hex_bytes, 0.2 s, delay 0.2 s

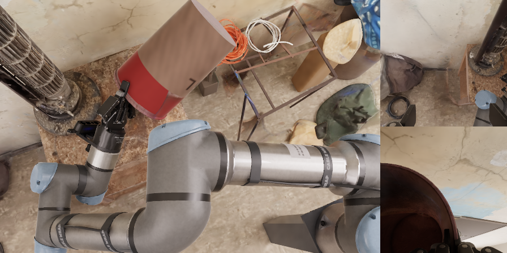R -161 858 336, 35 -43 84, -45 -86 -25, 7. L -479 539 26, -19 88 43, 93 1 38, 88. Camera 1050, 0 97 26, 100 0 0

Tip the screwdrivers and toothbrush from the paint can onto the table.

7447FC8D284E80C810FF9800800800800800800000
